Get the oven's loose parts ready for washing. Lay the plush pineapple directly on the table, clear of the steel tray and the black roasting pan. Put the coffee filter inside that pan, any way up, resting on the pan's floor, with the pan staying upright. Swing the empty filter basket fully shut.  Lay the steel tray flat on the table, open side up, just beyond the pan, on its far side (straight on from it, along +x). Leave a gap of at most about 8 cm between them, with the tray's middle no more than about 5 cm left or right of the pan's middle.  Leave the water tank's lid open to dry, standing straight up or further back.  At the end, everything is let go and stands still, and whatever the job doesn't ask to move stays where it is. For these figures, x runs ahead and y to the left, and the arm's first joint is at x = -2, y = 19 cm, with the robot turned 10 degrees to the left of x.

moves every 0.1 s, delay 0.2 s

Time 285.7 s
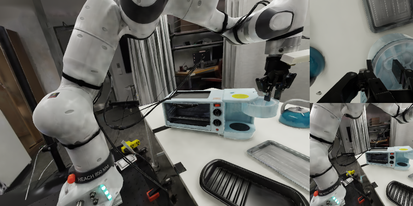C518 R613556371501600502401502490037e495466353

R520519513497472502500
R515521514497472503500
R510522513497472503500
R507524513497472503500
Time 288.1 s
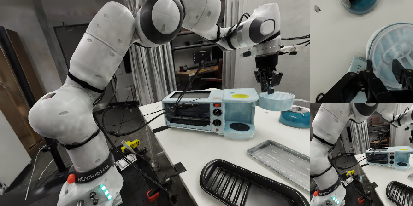C518 R623555391514599498487500401037e501475356

R506525504
R504516504
R504515504
R504515504
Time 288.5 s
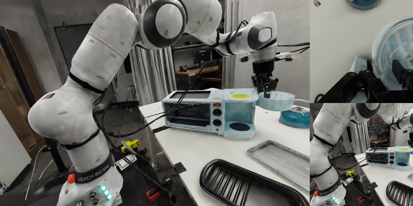C518 R622561394512599498488499401037e502477356

R504515504
R504514504
R503514505
R503513505
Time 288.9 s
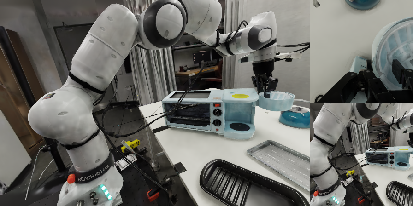C518 R622561393512599498487499401037e502477356

R503513505
R503513505
R503513505
R503513505
R503513505
R503513505
R503513505
R503513505
R503510506
R502508508
R502505509
R502502510
R501499511
R501496512
R501493512
R501490512
R501488510e504504496
R501486509e503503495
R501485507
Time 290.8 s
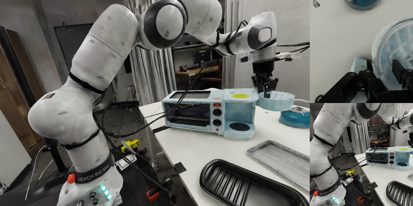C518 R622561394512599497487499401037e502477356

R501485504
R502488500
R502490500
R502492499
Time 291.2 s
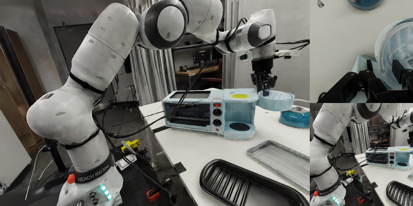C518 R622558395512599498488500401037e502477355

R502493499
R502493499
R503495498
R504498497
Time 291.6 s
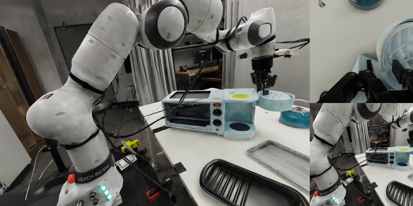C518 R622557396512599499487500401037e502477355

R504501497
R503503497
R502503499
R501502500
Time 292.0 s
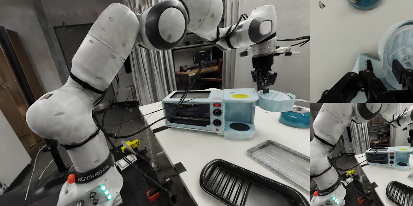C518 R622555395511599498486500401037e503478355

hold
hold
hold
hold
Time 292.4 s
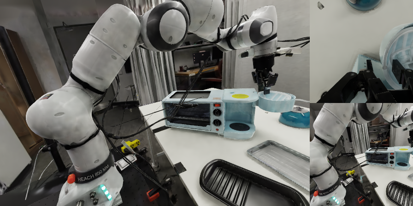C518 R622556395511599498486500401037e503478355

R500498500500500499462
R500496499500500499462
R500496498500500499466
R499496496500500499475
R498497495501500500483
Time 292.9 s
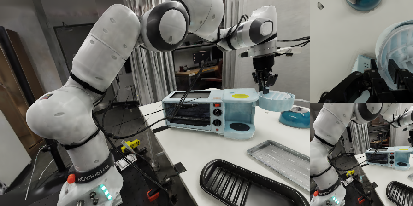C518 R623556395512599498486499401016e503478355

R494499498502499500487
R494499499502499500488
R494499499502499500488
R494499499
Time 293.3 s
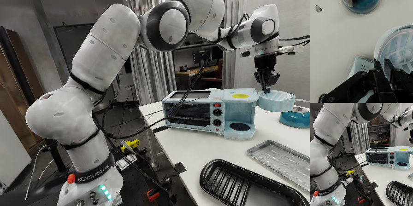C518 R624555393512599497485499401012e503478354

R494499499
R494499499
R493499499
R492500499
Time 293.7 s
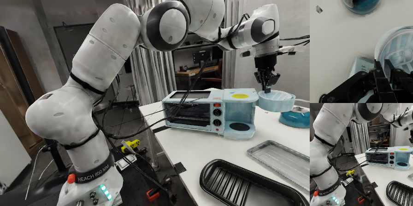C518 R624555393513599498485500401012e503478354

R492502499
R494503500
R497503500
R498503500
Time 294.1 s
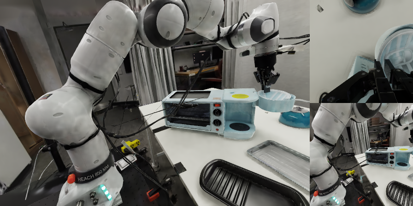C518 R623554393513599499486500401012e502476353

R499503501
R499503501
R499503501
R499503501
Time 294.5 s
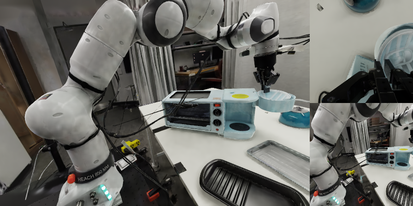C518 R622554393513599499486501401012e501474353

R499503501
R499503501
R499503501
R499503501
R499503501
R499488501500501499490
R500473501501500497490
R500459501501500495490
R500446501501500493490
R493442488500503493490
R485444475499506494490
R478460462497510497490
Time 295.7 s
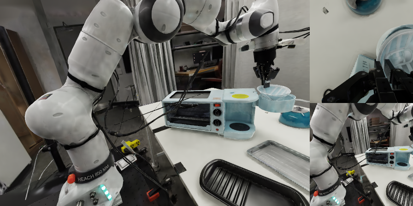C518 R622544394517599501486503401012e498470352

R474475452496513499490
R472486449496514500490
R478491459496511500490
R478493461496511500490
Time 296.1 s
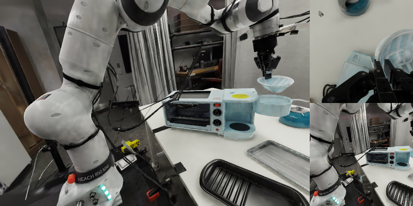C518 R615536384516599497477501403012e491461349

R478494462496511500490
R475494459496512500490
R481492465496510499490
R479494465496510498490
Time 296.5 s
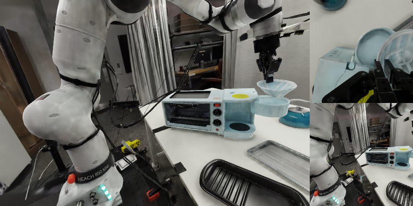C518 R609538375512599493469497405012e486456347

R477497466496511498490
R474501463496512499490
R480499469496509498490
R481501470496509497490
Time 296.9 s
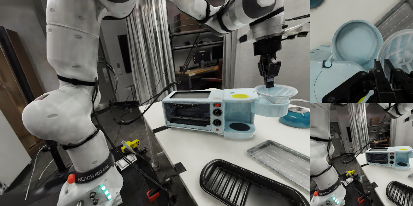C518 R599541364507599489459493409012e480452344

R480504470496509497490
R476507468495509498490
R482504473496507497490
R482505472495507497490
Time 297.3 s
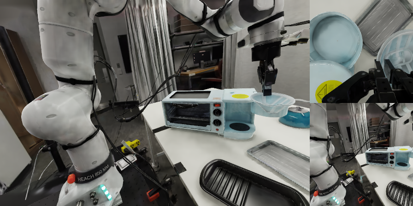C518 R591545356503599487451490413012e476449343

R481506471495508497490
R479508468494508497490
R485504473494506496490
R485504471494506496490
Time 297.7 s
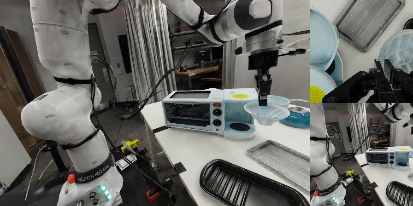C518 R582551349498599485444487418012e472446341

R484505470493507496490
R481507466493507497490
R487504471493505496490
R486504471493505496490
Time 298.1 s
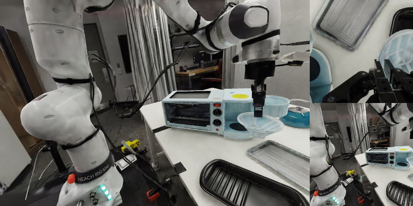C518 R574557342495598483438484423012e468445340

R485505470493506496490
R483506468493507497490
R489503471493505496490
R492502473494504496490
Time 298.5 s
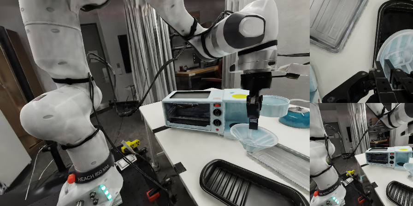C518 R565563335491598481433480428012e466443339

R495499477494503496490
R497498479494503496490
R500496480494502496490
R503495482494501495490
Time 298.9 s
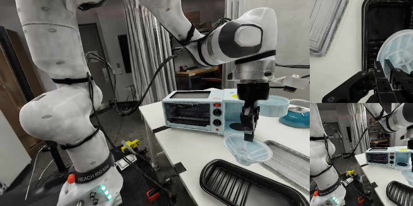C518 R559568330488597481430478433012e464443338

R506493484494501495490
R507492485494500495490
R508491486494500495490
R509491486494500495490
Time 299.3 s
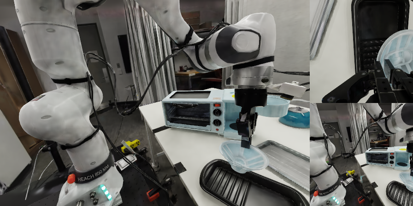C518 R555570327486597480428476435012e463442338

R509491485495500495490
R511490487495499495490
R513489488495498495490
R515488490495498495490
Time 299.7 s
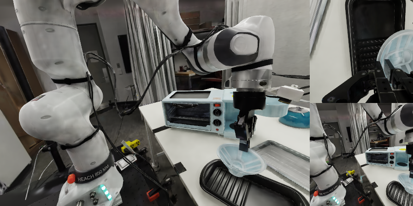C518 R553572326485597479426475437012e463442338

R516487491495498495490
R516487491495498494490
R516487491495498494490
R513488493496498496490
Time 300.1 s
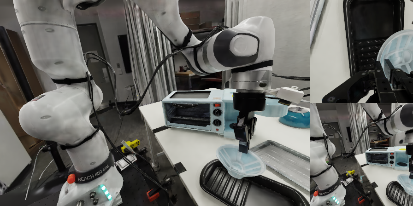C518 R554571325486597479426475437012e463442337

R509491495497499497490
R506495497
R505499499
R503501500
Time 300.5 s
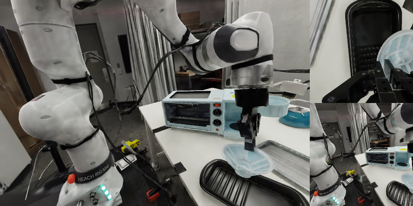C518 R556568323490596475426476437012e461442337

R502502501
R502502501
R502502501
R502502501
R501502501
R501503500
R501502500
hold
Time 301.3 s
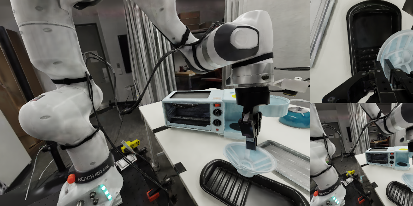C518 R557568323491596475426476437012e461442337

hold
hold
hold
hold
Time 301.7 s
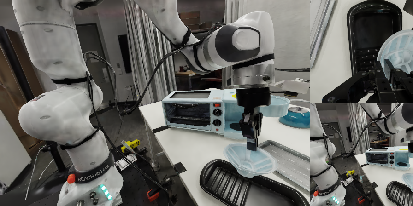C518 R557569323491596475426476437012e463442337

hold
R499515500
R500530500
R501531500
R501539499
R501539498
R502536498
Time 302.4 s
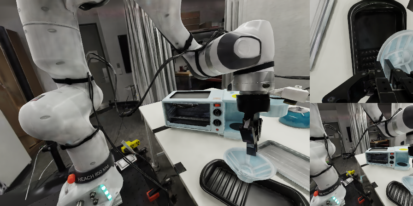C518 R557576323489596475426475437012e467444337

R501532498
R501527498
R501521498
R501517498
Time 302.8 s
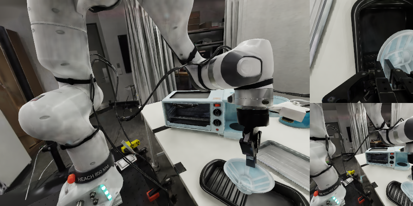C518 R558586323489596475426475437012e473447337

R501513497
R502509497
R502508496
R502509496
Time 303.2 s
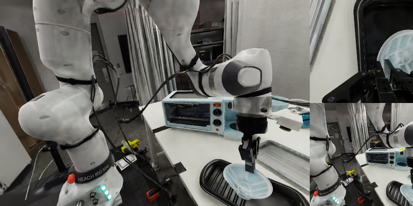C518 R558590324489596475426475437012e476449337

R502510496
R502510496
R502507497
R502504497
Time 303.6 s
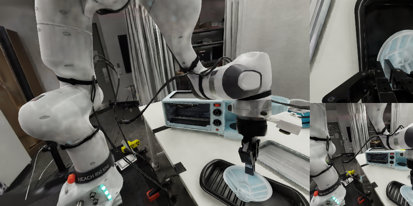C518 R558592324489596475426475437012e477449337

R502502497
R502501496
R502501496
R501501497
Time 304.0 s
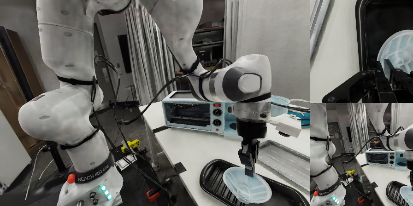C518 R558593323489596475426476437012e478450337

hold
hold
R498500502
R498500502
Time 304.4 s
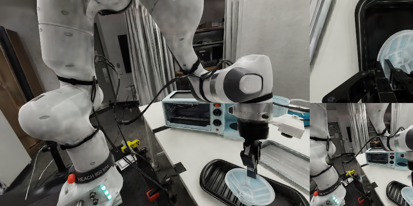C518 R558593322490596475426476437012e478450336

R498500501
hold
R498500499
hold
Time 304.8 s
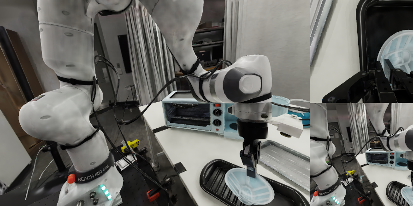C518 R558594323490596475426476437012e479450337

hold
R499499500500500500524
R500499500500499500524
R500499500500499500523
R500499500500500500514
